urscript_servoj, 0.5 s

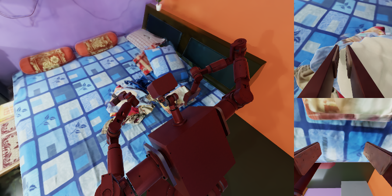R joints 63 42 -36 -114 90 65 62, 273 -417 178, 1 -2 -100, 1 -100 2, 74. L joints -35 112 22 -28 -56 62 -86, 672 91 169, 65 19 -74, 29 -96 1, 10. Camera -87 306 1127, 50 -38 -78, -59 -81 1
servoj([1.0928, 0.7271, -0.6230, -1.9944, 1.5794, 1.1391, 1.0778]) # right
rq_move(0) # right
servoj([-0.6108, 1.9624, 0.3871, -0.4887, -0.9790, 1.0780, -1.5049]) # left
rq_move(220) # left

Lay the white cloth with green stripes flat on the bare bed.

servoj([-0.6995, 1.9218, 0.3293, -0.6188, -0.9836, 1.1688, -1.5205]) # left
rq_move(255) # left
